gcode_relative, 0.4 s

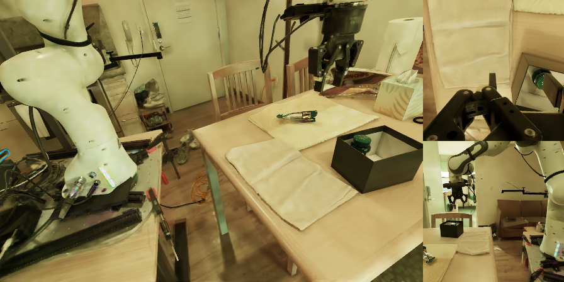R 628 -127 261, -7 -1 -100, 97 24 -7, 58. Camera 278 -572 462, 8 84 -54, 97 -18 -14

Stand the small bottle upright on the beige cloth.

G91 G1 X57.1 Y-30.3 Z-41.6 A0.2 B-1.9 C-6.3 S57.8
